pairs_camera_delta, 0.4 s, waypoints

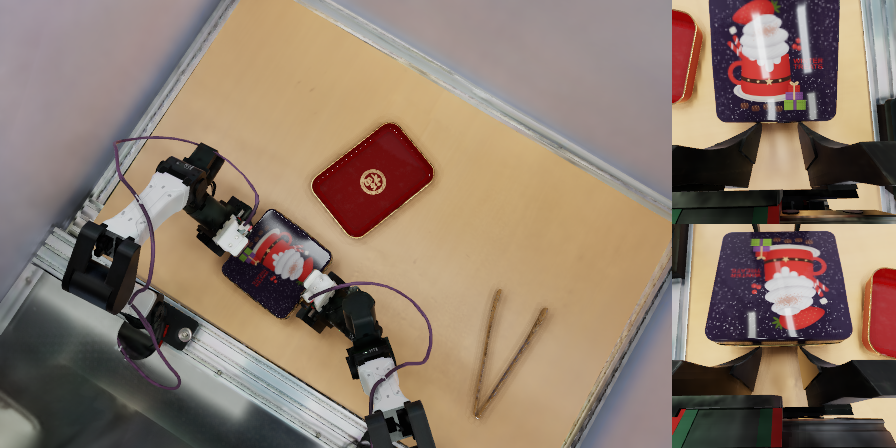R -48 144 1447, -68 -46 57, 62 -78 12, 59. L -199 26 1437, 60 55 58, -61 78 -11, 59. Camera 1485, 0 -14 -99

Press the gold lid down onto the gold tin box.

R: position x=+9 y=+4 z=-5 rotation rx=+1.3 ry=-0.5 rz=-0.1 grip=+1 | L: position x=-8 y=-5 z=-3 rotation rx=-0.8 ry=+0.0 rz=+0.0 grip=-33
